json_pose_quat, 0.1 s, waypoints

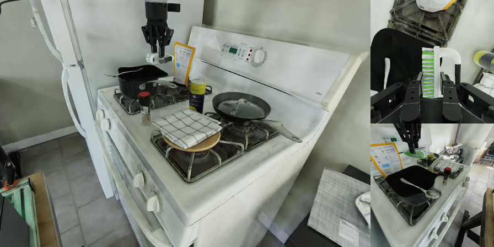R 581 292 220, -1 -1 -100, 38 -93 0, 25. Camera 245 -358 373, 50 67 -55, 82 -57 4
{"arm": {"position": [0.581, 0.292, 0.220], "rotation": [0.002, 0.981, 0.192, -0.003], "gripper": 0.025}}

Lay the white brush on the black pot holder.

{"arm": {"position": [0.545, 0.344, 0.170], "rotation": [-0.002, 0.981, 0.192, 0.000], "gripper": 0.000}}
